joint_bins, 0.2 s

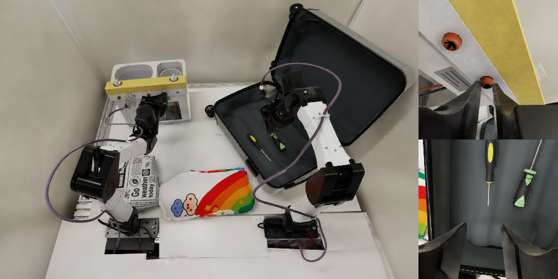R joints 7 91 94 -70 -13 -26, 326 -240 228, 36 27 -89, 59 -81 -1, 42. L joints -15 95 48 45 -19 -67, 486 199 234, 100 6 -3, 5 -39 92, 13. Camera -174 -17 949, 53 2 -85, 1 -100 -2

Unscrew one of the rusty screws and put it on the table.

128 128 128 128 128 128 123 126 135 124 138 126 52 0
